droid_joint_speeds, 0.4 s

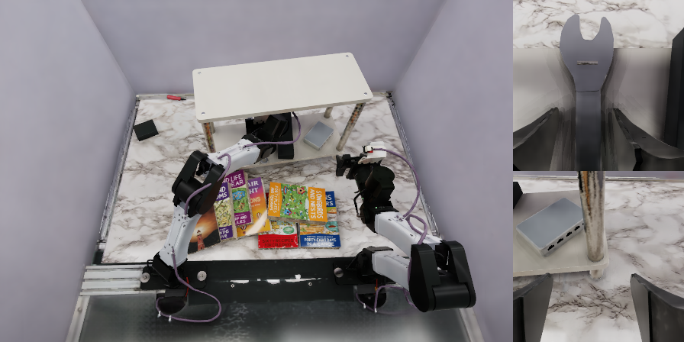R joints 3 64 16 42 0 0, 345 -282 146, 99 7 -12, 7 -100 0, 78. L joints -40 127 95 -7 -42 -28, 498 25 85, 87 15 -48, 16 -99 -2, 51. Camera -146 52 945, 49 -2 -87, -3 -100 0

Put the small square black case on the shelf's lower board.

[0.00, 0.00, 0.00, 0.00, 0.00, 0.00, 0.11, -0.24, -0.25, -0.29, 0.03, -0.24, -0.08, 0.41]
